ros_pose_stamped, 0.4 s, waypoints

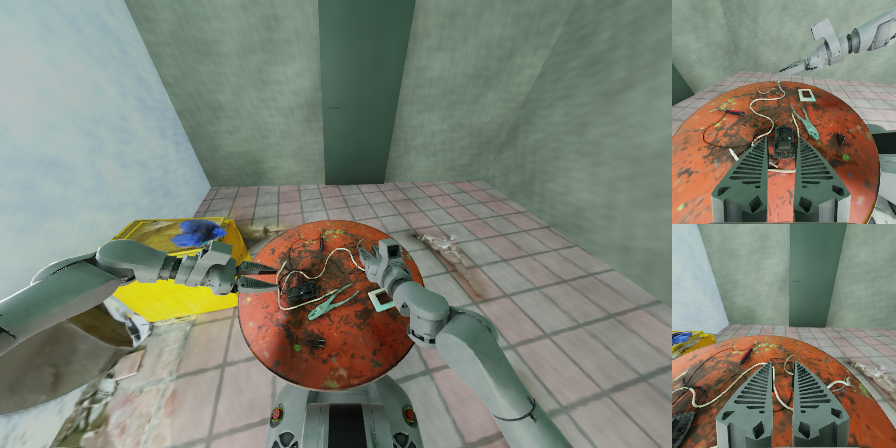R 519 -86 129, 90 18 -41, 19 -98 -1, 37. L 403 225 117, 28 -77 -58, -94 -33 -1, 50. Base. Camera 52 26 624, 78 0 -63, 0 -100 0
right_pose: {position: {x: 0.5187, y: -0.0865, z: 0.1287}, orientation: {x: -0.835, y: -0.077, z: -0.542, w: 0.055}}
right_gripper: {position: 0.0367}
left_pose: {position: {x: 0.4025, y: 0.2249, z: 0.1174}, orientation: {x: 0.723, y: -0.516, z: 0.377, w: 0.261}}
left_gripper: {position: 0.0505}
base: {forward: 0.0000, left: 0.0000, turn_left: 0.000}

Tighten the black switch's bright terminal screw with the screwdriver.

right_pose: {position: {x: 0.5186, y: -0.0865, z: 0.1285}, orientation: {x: -0.835, y: -0.077, z: -0.541, w: 0.056}}
right_gripper: {position: 0.0374}
left_pose: {position: {x: 0.3956, y: 0.2328, z: 0.1261}, orientation: {x: 0.725, y: -0.515, z: 0.373, w: 0.264}}
left_gripper: {position: 0.0517}
